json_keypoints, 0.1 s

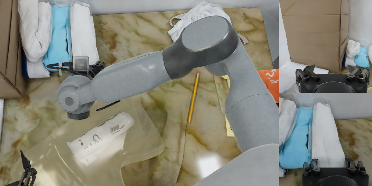R 625 -115 52, 60 -29 -75, -48 -88 -4, 67. L 420 214 206, 96 -14 -25, -15 -99 -2, 89. Camera 119 -5 1056, 30 -18 -94, -52 -85 0
{"right": {"points": [553.0, -80.2, 141.6, 645.5, -76.3, 53.6, 604.1, -152.8, 49.8]}, "left": {"points": [304.7, 230.7, 236.1, 411.5, 160.0, 204.4, 427.7, 268.2, 206.8]}}

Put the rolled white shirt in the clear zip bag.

{"right": {"points": [554.7, -78.1, 144.7, 638.5, -91.4, 56.7, 616.5, -132.4, 54.3]}}
